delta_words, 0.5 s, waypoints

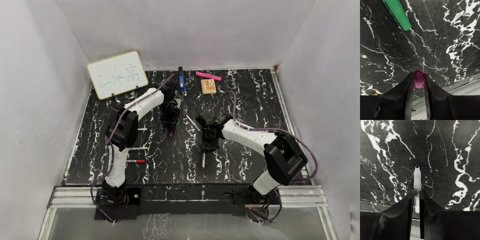R 87 896 367, -17 97 15, 98 18 -7, 9. L -65 901 480, 26 96 -12, 91 -29 -31, 13. Camera 954, -3 86 51, 100 3 0

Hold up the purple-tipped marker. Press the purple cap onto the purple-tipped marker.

R left 145 up 33 near 2 tipaway 17 cw 22 tipleft 27 close 9 L right 57 up 63 near 19 tipaway 1 cw 20 tipright 32 close 13
